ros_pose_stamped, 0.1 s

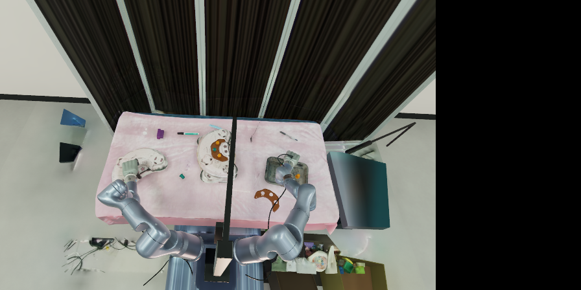R 543 -388 43, 17 34 -93, 90 -44 0, 34, tips -21 92 122, -37 124 139, -40 79 98, -50 82 79, -68 78 74. L 432 471 70, 20 -18 -96, 93 34 13, 69, tips -8 79 130, 5 139 142, 15 78 86, 28 81 72, 46 79 68. Camera -146 24 1382, 51 0 -86, 4 -100 3
right_pose: {position: {x: 0.5427, y: -0.3877, z: 0.0434}, orientation: {x: -0.833, y: -0.519, z: -0.162, w: 0.101}}
right_gripper: {position: 0.0344}
right_thumb: {thumb_x: -0.0212, thumb_y: 0.0923, thumb_z: 0.1215}
right_index: {index_x: -0.0365, index_y: 0.1240, index_z: 0.1393}
right_middle: {middle_x: -0.0398, middle_y: 0.0786, middle_z: 0.0977}
right_ring: {ring_x: -0.0505, ring_y: 0.0824, ring_z: 0.0787}
right_little: {little_x: -0.0682, little_y: 0.0780, little_z: 0.0738}
left_pose: {position: {x: 0.4318, y: 0.4706, z: 0.0696}, orientation: {x: 0.574, y: 0.807, z: -0.015, w: 0.138}}
left_gripper: {position: 0.0692}
left_thumb: {thumb_x: -0.0083, thumb_y: 0.0786, thumb_z: 0.1301}
left_index: {index_x: 0.0052, index_y: 0.1390, index_z: 0.1422}
left_middle: {middle_x: 0.0148, middle_y: 0.0776, middle_z: 0.0863}
left_ring: {ring_x: 0.0276, ring_y: 0.0806, ring_z: 0.0723}
left_little: {little_x: 0.0460, little_y: 0.0788, little_z: 0.0682}

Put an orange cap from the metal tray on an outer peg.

right_pose: {position: {x: 0.5439, y: -0.3889, z: 0.0307}, orientation: {x: -0.833, y: -0.520, z: -0.162, w: 0.101}}
right_gripper: {position: 0.0343}
left_pose: {position: {x: 0.4248, y: 0.4637, z: 0.0858}, orientation: {x: 0.583, y: 0.801, z: -0.016, w: 0.139}}
left_gripper: {position: 0.0493}
left_thumb: {thumb_x: -0.0083, thumb_y: 0.0784, thumb_z: 0.1303}
left_middle: {middle_x: 0.0148, middle_y: 0.0776, middle_z: 0.0862}
left_ring: {ring_x: 0.0275, ring_y: 0.0806, ring_z: 0.0722}
